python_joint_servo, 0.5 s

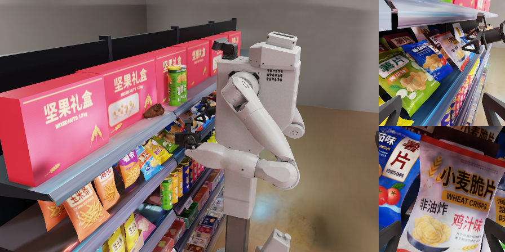R joints 42 -16 -4 149 3 -39 1, 364 -243 467, 93 2 -36, 13 -95 28, 89. L joints -49 23 20 -140 29 4 56, 268 169 501, 48 -88 0, -88 -48 1, 89. Camera -360 1677 1139, 35 -87 -34, -93 -38 0
right.servo_j([0.730, -0.278, -0.066, 2.598, 0.050, -0.682, 0.017])
right.gripper.move(0.089)
left.servo_j([-0.853, 0.394, 0.348, -2.451, 0.514, 0.078, 0.978])
left.gripper.move(0.089)

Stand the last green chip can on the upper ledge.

left.servo_j([-0.837, 0.313, 0.291, -2.282, 0.420, -0.069, 1.055])
left.gripper.move(0.090)
